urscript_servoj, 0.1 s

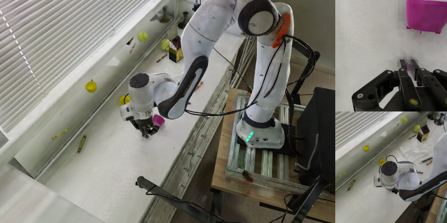R joints -10 14 31 -137 -16 149 -43, 458 196 15, 0 -1 -100, -98 19 0, 15. Camera 196 800 1004, 16 -60 -78, -96 -27 1
servoj([-0.1682, 0.2425, 0.5488, -2.3971, -0.2861, 2.5983, -0.7566])
rq_move(211)

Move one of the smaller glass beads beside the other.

servoj([-0.1733, 0.2365, 0.5559, -2.3915, -0.2718, 2.5853, -0.7656])
rq_move(255)
